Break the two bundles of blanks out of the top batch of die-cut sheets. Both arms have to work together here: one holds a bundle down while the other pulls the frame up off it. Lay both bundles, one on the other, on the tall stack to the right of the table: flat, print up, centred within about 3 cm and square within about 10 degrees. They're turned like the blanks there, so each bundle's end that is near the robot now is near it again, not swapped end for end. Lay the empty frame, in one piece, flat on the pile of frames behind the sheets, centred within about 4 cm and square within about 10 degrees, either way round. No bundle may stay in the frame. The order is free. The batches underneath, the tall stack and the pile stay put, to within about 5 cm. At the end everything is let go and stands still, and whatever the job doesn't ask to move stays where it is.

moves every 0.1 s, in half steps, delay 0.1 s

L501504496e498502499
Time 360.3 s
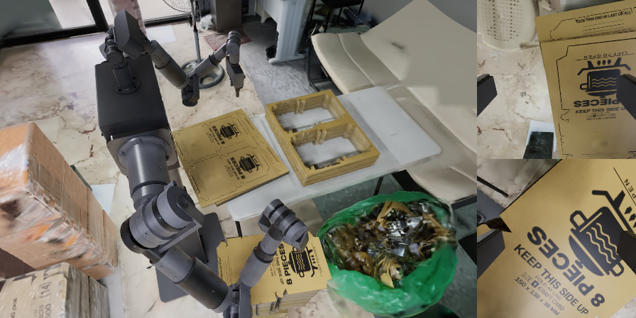C553 R534750347526596508582482446080e491739299 L488758556500600503532503405080e432737545

L498516487496506501500e490508499
L496530473490514499500e478514495
L493546458486518498500e468522494
L487560441480522498500e456528492
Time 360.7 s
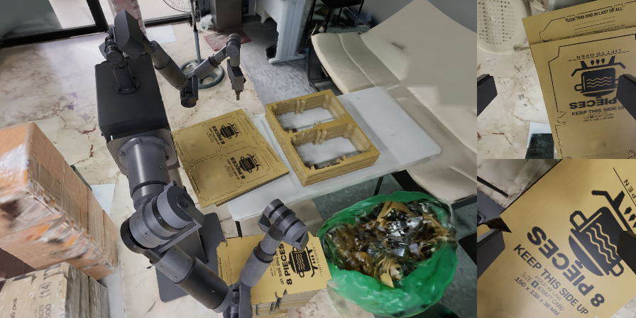C553 R534750347526596508582482446080e491739299 L489761553501600500527500404080e430738544

L482568425475526498500e449532490
L475576408472528497500e439534487
L466578390465528497500e429536486
L454574376459528495500e421536485
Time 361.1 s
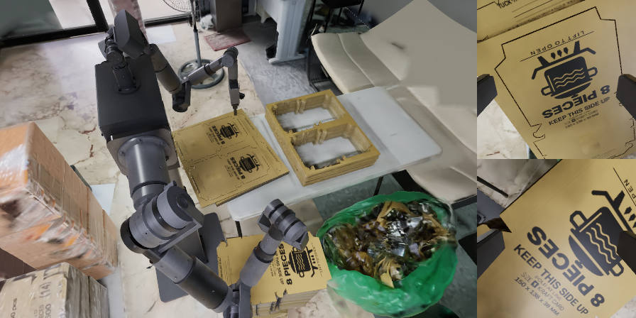C553 R534750347526596508582482446080e491739299 L487777534503598478506478403080e418745542

L441568363454526493500e409536481
L427558348447524494500e399534480
L417540339445520495500e394528478
L410520335441514494500e388522476
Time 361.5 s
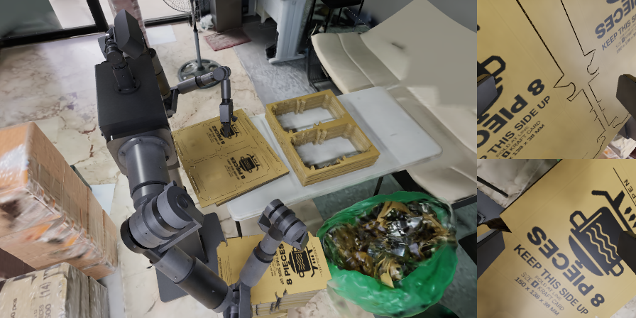C553 R534750347526596508582482446080e491739299 L476789502502583444486445418080e400752538

L407496338437506494500e382516475
L403476345435498498500e376508475
L410456362437490499500e376500475
L416438376434482502500e372490473
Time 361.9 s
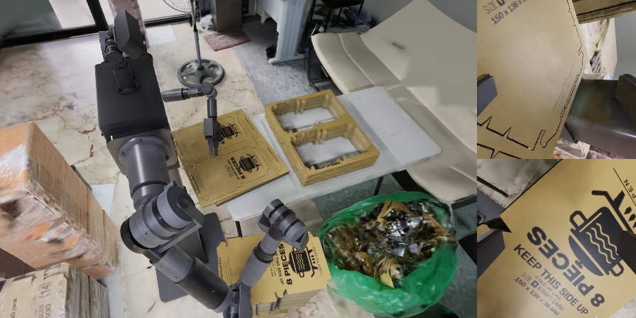C553 R534750347526596508582482446080e491739299 L460785468505548412480414452080e377754533

L427430401437476507500e374482474
L441424422441468513500e374472474
L456426448446462518500e378464475
L467436472451458522500e381456476
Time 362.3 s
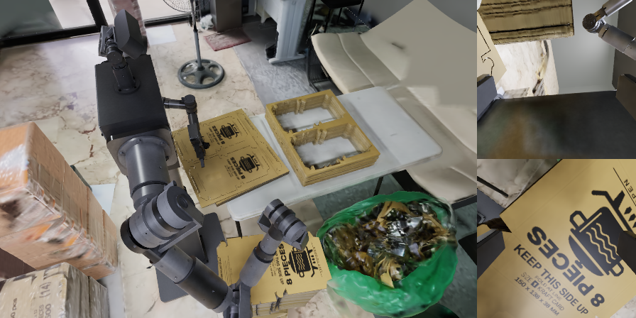C553 R534750347526596508582482446080e491739299 L448769448524504403490401493080e352751528

L475452492455454528500e386448476
L479474508462454534500e394442478
L477492520466454540500e399436480
L472514529473456544500e407432483
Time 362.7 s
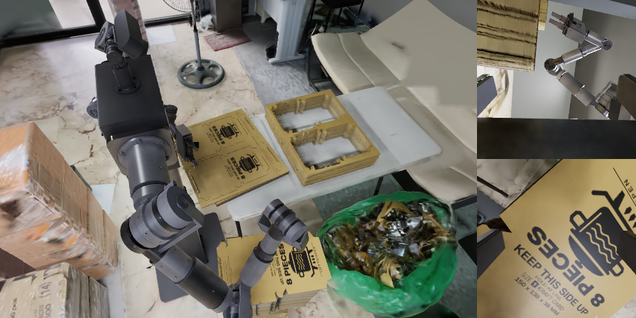C553 R534750347526596508582482446080e491739299 L445760447558484420508403525080e330740524

L465532531479462546500e416430486
L457544530482464549500e425430486
L448554530486468550500e432428489
L438558522487474546500e442432492
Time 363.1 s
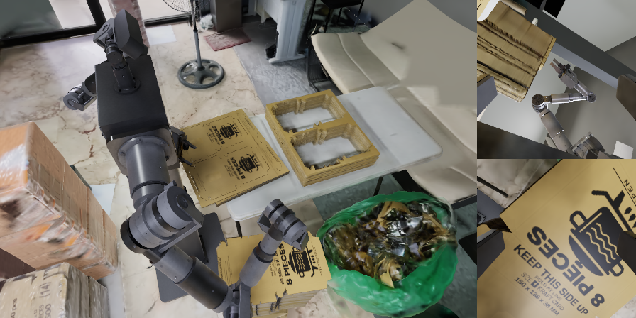C553 R534750347526596508582482446080e491739299 L439768454582499443530416545080e313726521

L434558516490476545500e450436492
L430556509493482542500e456440494
L431548505494486538500e464446495
L438538503494488532500e472454497
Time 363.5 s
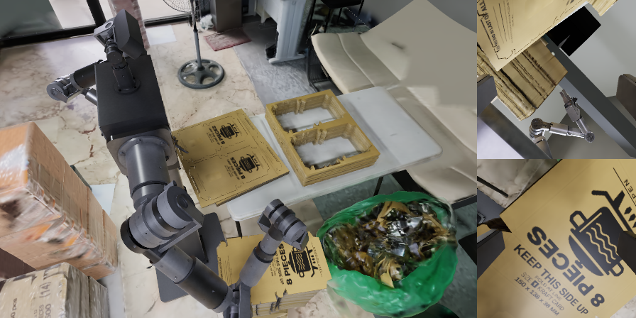C553 R534750347526596508582482446080e491739299 L426780457587524457547432556080e303714519

L447530502496492526500e478462497
L460520500496494518500e484472497
L479506501499496508500e492484499
L491502501e496492501
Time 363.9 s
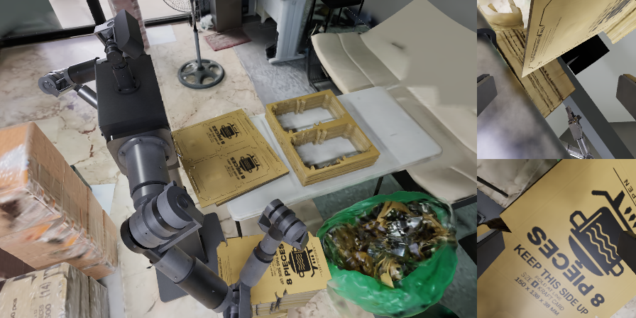C553 R534750347526596508582482446080e491739299 L417786457584537461554442561080e299708519

hold
L501498504
L501498504
L501498503
L501498503
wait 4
L502504501e502504501
L507514504507502492500e506512489
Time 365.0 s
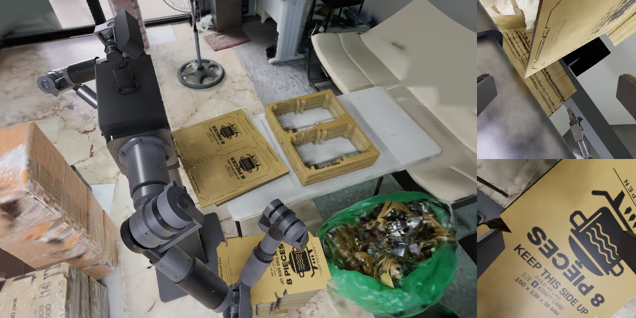C553 R534750347526596508582482446080e491739299 L416786457584538461554443561080e299707518

L512526508516502484500e509520471
L518540514523498480500e517530455
L523548520529496476500e523538442
L528552524532494472500e530544432
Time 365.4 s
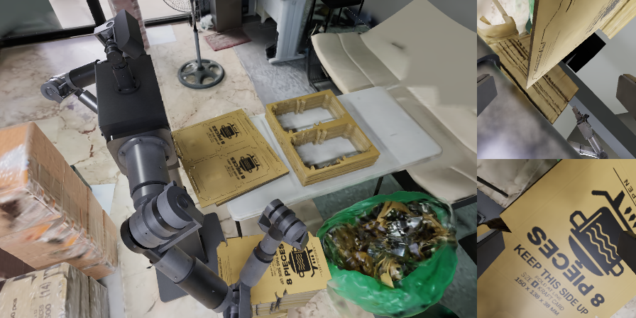C553 R534750347526596508582482446080e491739299 L418792459588531465546428551080e301712513

L530550524534492473500e539546426
L530546524536488474500e546548422
L528540524536482474500e552546422
L525532521533480475500e558544424
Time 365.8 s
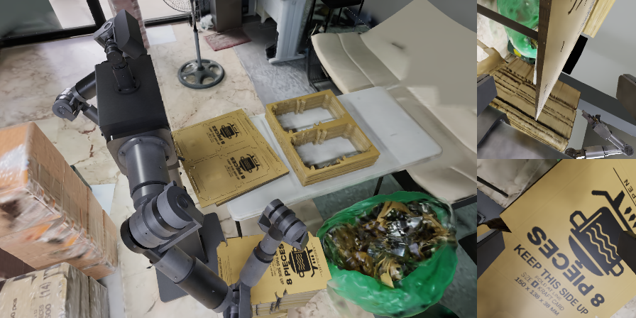C553 R534750347526596508582482446080e491739299 L423801464595519477526408531080e309720498

L523522514531480476500e561540427
L518518508529478482500e559534433
L517508506526476485500e557528441
L513502500520480490500e547520452
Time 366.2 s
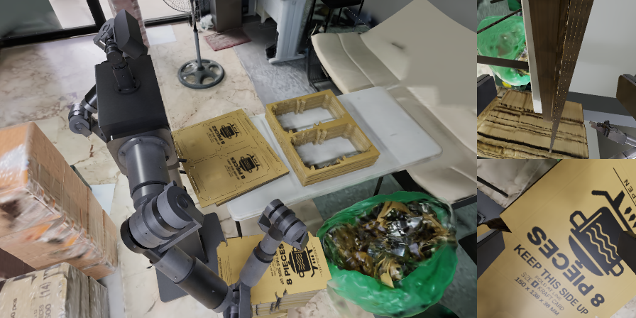C553 R534750347526596508582482446080e491739299 L427805467600506495506401509080e321728484

L511498497513486492500e537514464
L507500498508490494500e526510479
L504500499e511506491
hold
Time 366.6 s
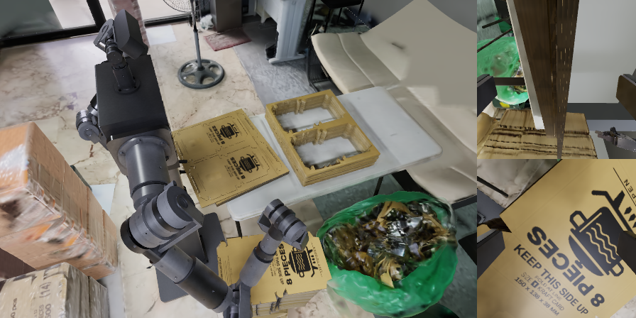C553 R534750347526596508582482446080e491739299 L428805467600500505500400500080e327731477

hold
hold
hold
L500500500500500500460
L500500500500500500460
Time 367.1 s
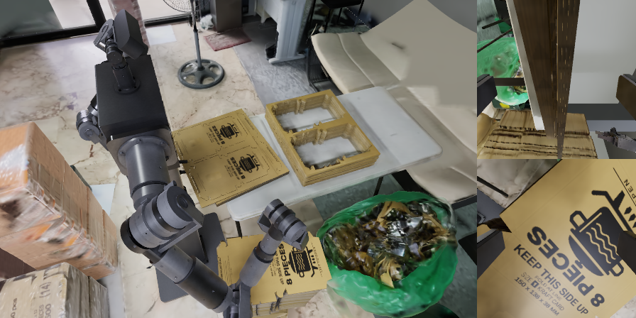C553 R534750347526596508582482446080e491739299 L428805467600500505500400500070e328731477

L500500500500502500460
L500500500500500500460
L500500500500500500470
L501500498500500500490
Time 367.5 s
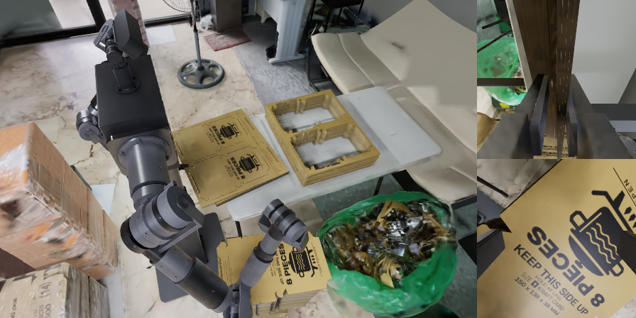C553 R534750347526596508582482446080e491739299 L429804467600500505500400500007e328731477

hold
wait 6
L510500476e508506496
L525498430500496500496e528514484
L528496421500494500496e534516479
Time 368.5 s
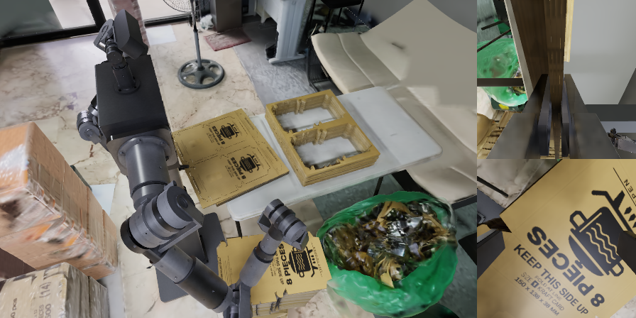C553 R534750347526596508582482446080e491739299 L430804464600500506500400500004e329731477

L516498457e518508489
L506498489
hold
hold
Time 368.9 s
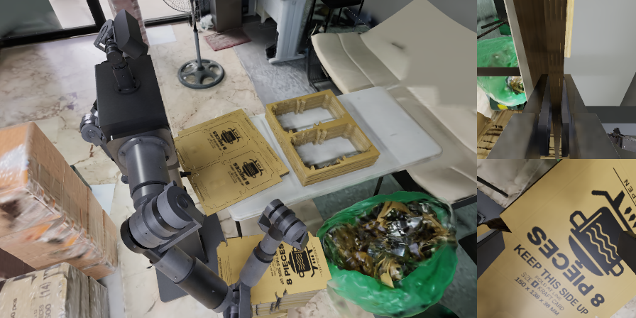C553 R534750347526596508582482446080e491739301 L433804456600500508500400500004e332733474

hold
R493510534503496505500e504504520
R475532622511482518500e513514576
R444548719517466531500e521520637
R407546777516456535500e520512679
R380532774507454530500e514498685
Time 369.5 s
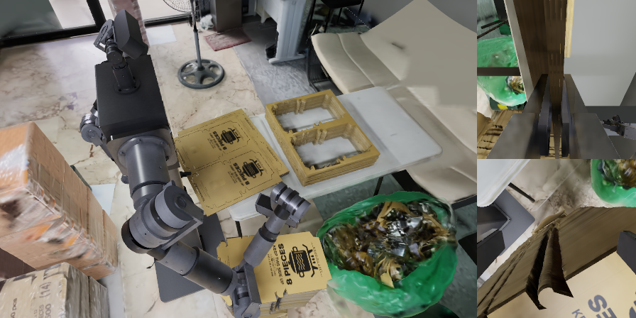C553 R526758377509598518591500459080e493741317 L433804456600500508500400500004e332733474

R377518725502460520500e505486661
R412506642501472511500e499486607
R463498557501488504500e498492546
R492498512
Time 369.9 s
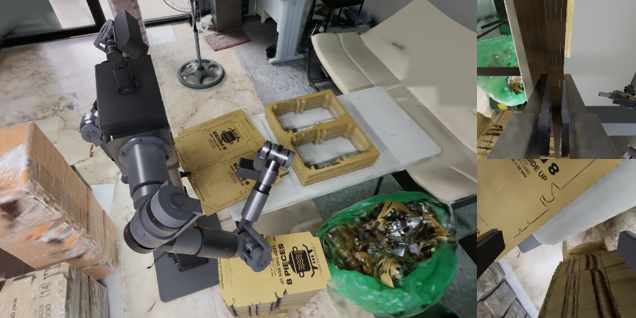C553 R506762416491598520597513482080e494740345 L433804456600500508500400500004e332733474

hold
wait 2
R491510514499502497500e493502508
R471538552499510496500e474512523
R440570596500516494500e449520542
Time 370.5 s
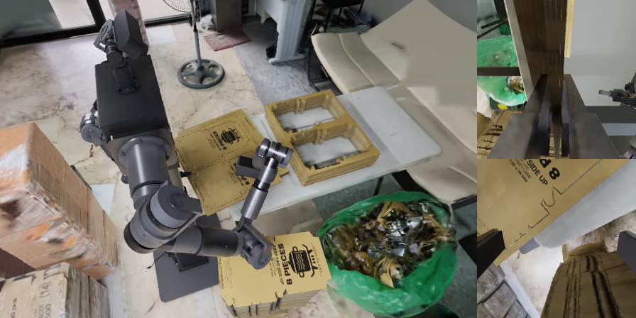C553 R505764420493598520597512479080e493740348 L433804456600500508500400500004e332733474

R405590625501518490500e427526558
R379592646507518485500e409526567
R359578652514514483500e401520567
R347558648521510481500e399514564
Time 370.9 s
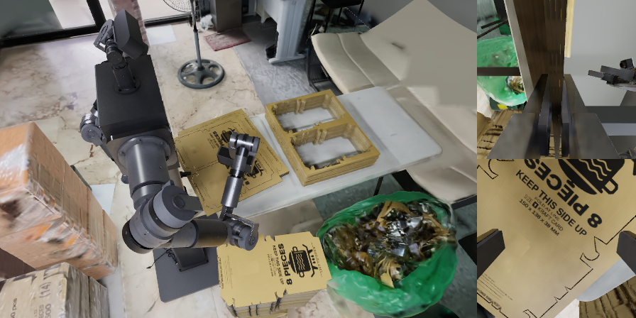C553 R487781447506597525593503463080e478745358 L433804456600500508500400500004e332733474

R352532633524506485500e409506555
R376512603523500488500e428500542
R418500564515498492500e454498525
R463498524e482498511
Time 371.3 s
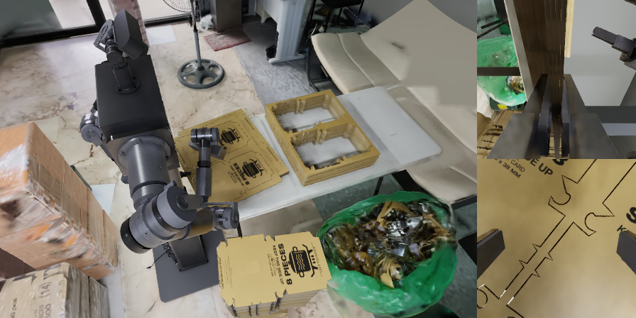C553 R461787472518590539591500459080e462746368 L433804456600500508500400500004e332733474

R491498503
R500500500
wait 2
R502530501e497506491
R503588499e492514474
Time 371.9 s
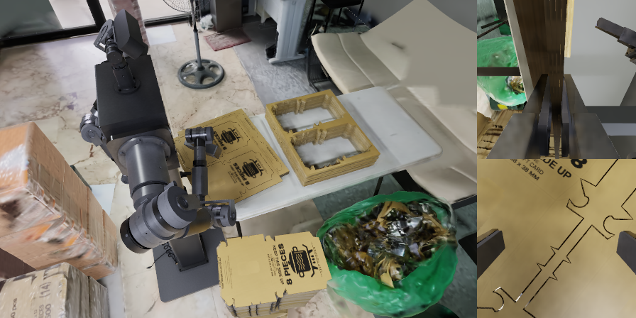C553 R458788474518589541591500460080e460747369 L433804456600500508500400500004e332733474

R502604492e489516469
R502560488e493510483
R500516494
hold
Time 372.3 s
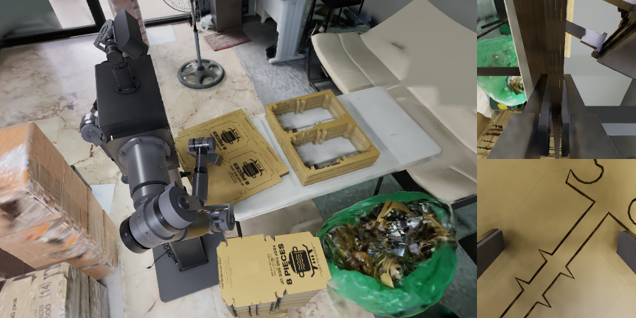C553 R459803473518590540591500459080e459749365 L433804456600500508500400500004e332733474

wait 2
L500498500
L500496500
L500494500
L500492500e500484475
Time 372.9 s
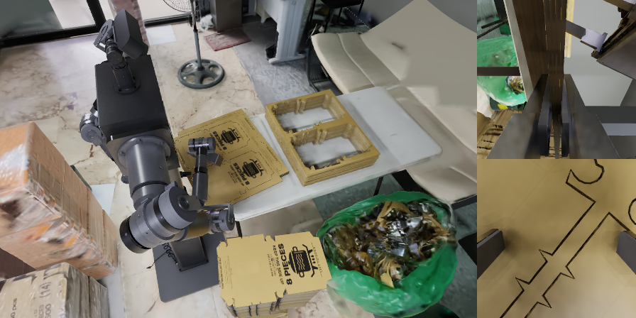C553 R459802474518590540591500459080e458749365 L433804456600500508500400500004e332733473

L500490500e499482470
L501490503
L501490503
L499490502
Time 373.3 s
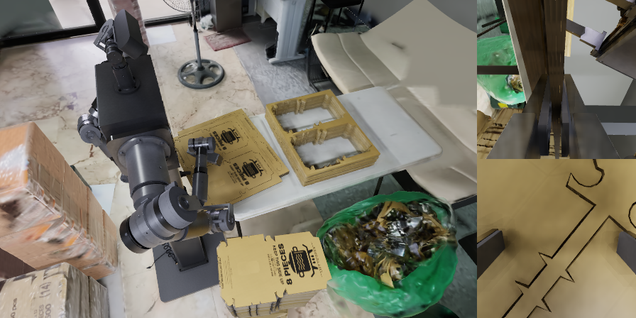C553 R459802474518589541591500459080e458749365 L432803456600501508501400501004e331730470

L500486500
L500484500498500499496
L500478500
L500472500
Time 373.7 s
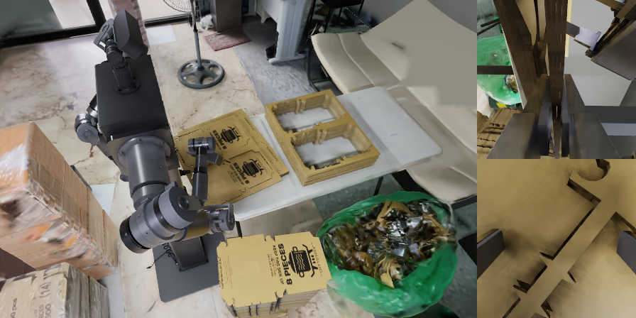C553 R459802474518589541591500459080e458749365 L433800456600501508501400502004e329728470

L498470499
L500470500
L500474500
L497478501
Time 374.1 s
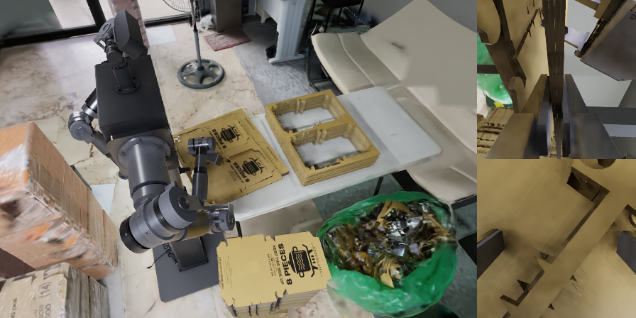C553 R459802474518589541591500460080e458749365 L433795456600501508501400502005e325724468

L500488500
L500496500
hold
hold
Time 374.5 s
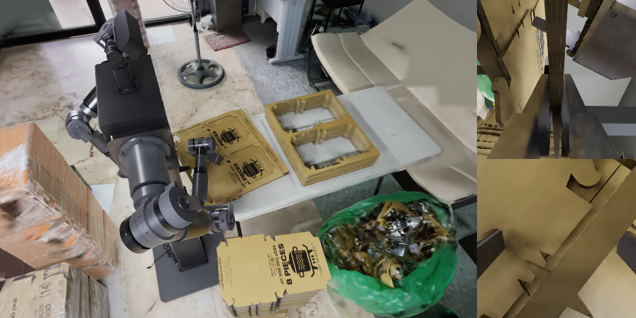C553 R459802474518589541591500459080e459749365 L433792455600500508500400501004e324722468

R500480500
R500458500
R500428500e477498514
R503408499e475494519
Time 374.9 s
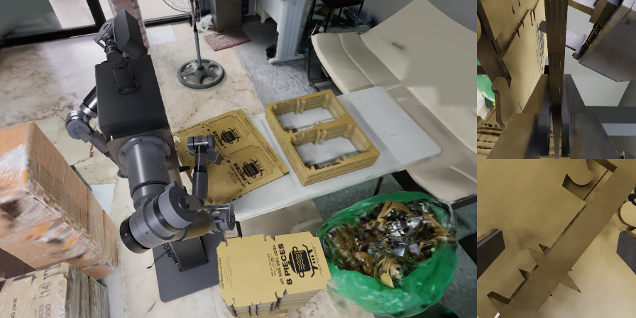C553 R459797472519590539591499459080e459748366 L433792455600500508500400501004e324722468

R501408484
R510408468
R519412456
R520416450
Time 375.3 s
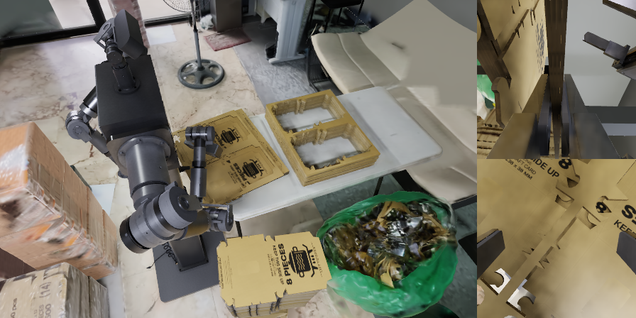C553 R460778467518590540591500459080e458747368 L433792455600500508500400501004e324722468

R517436461
R515452473
R509476486
R503492497
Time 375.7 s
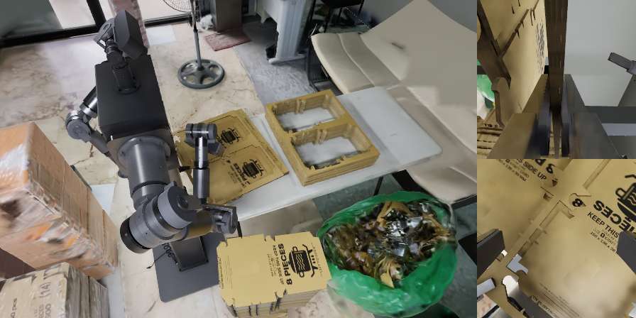C553 R463766459518590540591500459080e461747368 L433792455600500508500400501004e324722468

hold
hold
R510484509503498497500e511494506
R535438536514494490500e538480519
R561378566529488482500e572458536
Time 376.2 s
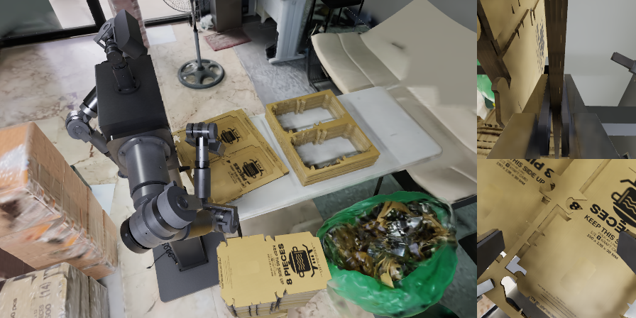C553 R465763461519589542592499460080e465745369 L433792455600500508500400501004e324722468

R571324580538482472500e597436546
R566282582543478465500e611414555
R544264573546474462500e608400556
R518260556544472462500e597390550
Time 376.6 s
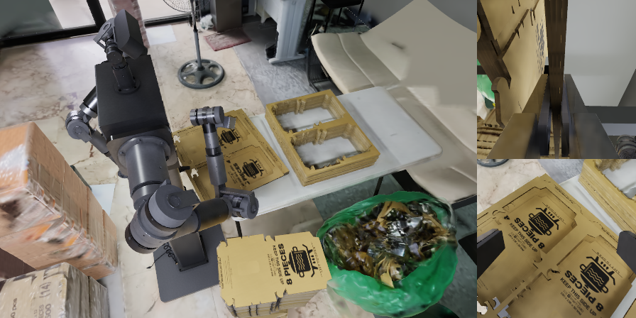C553 R477725477526569568596490473080e482732378 L433792455600500508500400501004e324722468

R495288536535474463500e580394545
R481334521527478469500e556410535
R482398509517486480500e534444519
R493460502507496492500e513476506
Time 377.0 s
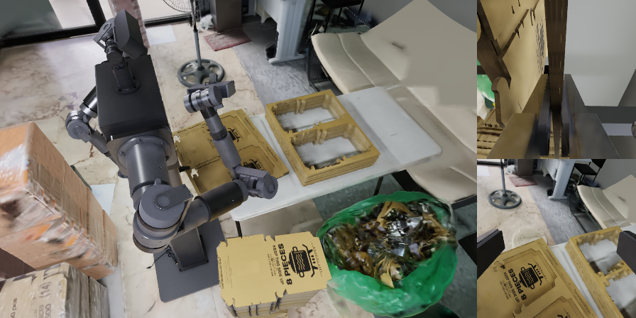C553 R476687483526544586595473485080e497713386 L433792455600500508500400501004e324722468

R500490500
hold
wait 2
R496502501499498502500e498504499
R491512503498494508500e490514497
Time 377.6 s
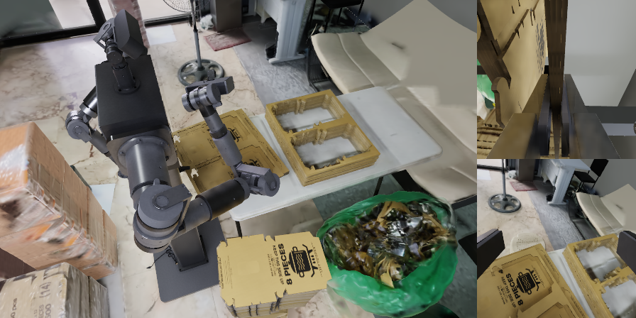C553 R475684484526542587595471486080e499711387 L433792455600500508500400501004e324722468

R484522503496490513500e481526494
R476534503493486521500e469538492
R465540503493480529500e459548491
R457542503492476537500e447558487
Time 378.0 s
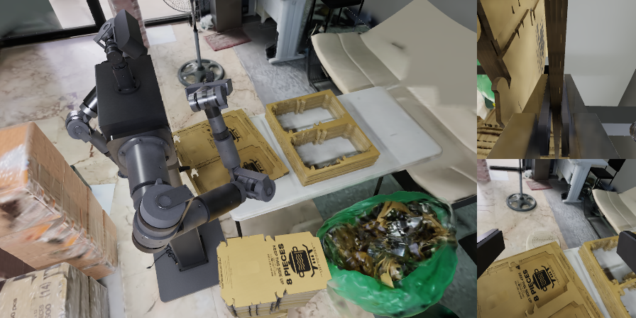C553 R469688484511547587598482497080e493717386 L433792455600500508500400501004e324722468

R454538500497474543500e435562485
R449530496500470551500e425568480
R454522493507470557500e413568476
R463510490515474564500e402568471
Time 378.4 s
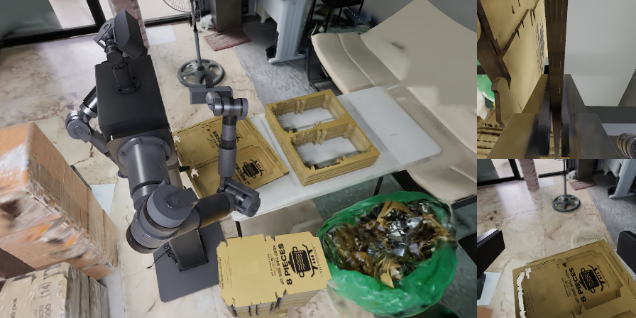C553 R459694484476546586597514519080e480730382 L433792455600500508500400501004e324722468

R480502483520478567500e393562468
R502496475527484572500e381556466
R529494469534494576500e375548464
R561506461537504579500e368538460
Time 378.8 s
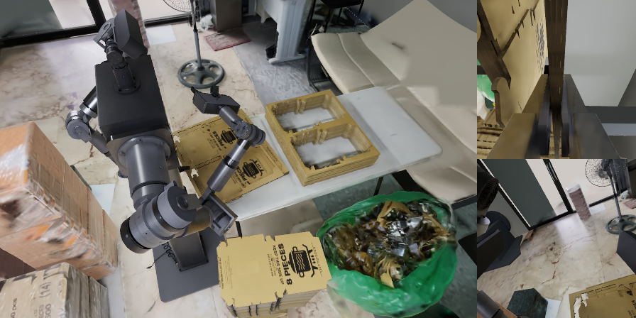C553 R455693481449517585580547539080e461741377 L433792455600500508500400501004e324722468

R590528449537518579500e364526458
R611558435536530579500e360514457
R621596417532540577500e364502458
R626636396525550578500e365490456
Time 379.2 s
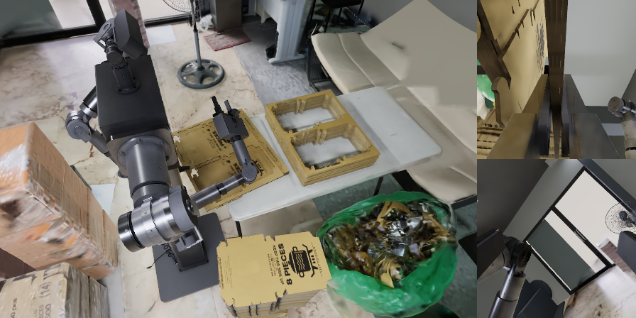C553 R477698467470458586548572551080e431746368 L433792455600500508500400501004e324722468

R610676374516558574500e369478458
R585708353506564571500e372468459
R548728337497562566500e385460461
R510736320490562564500e394456464
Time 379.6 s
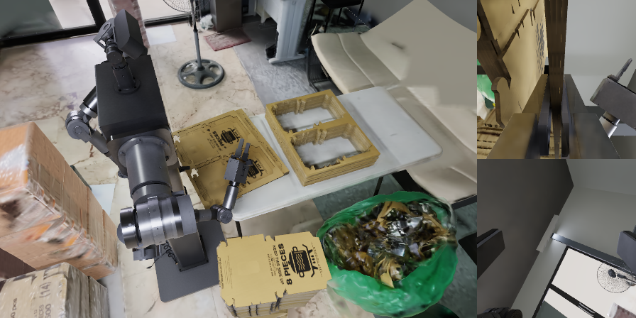C553 R500734439534449579528586544080e405742359 L433792455600500508500400501004e324722468

R470730312483560560500e402450466
R434718308478554556500e411448469
R408694315475548551500e424448474
R397658332476542543500e438452478
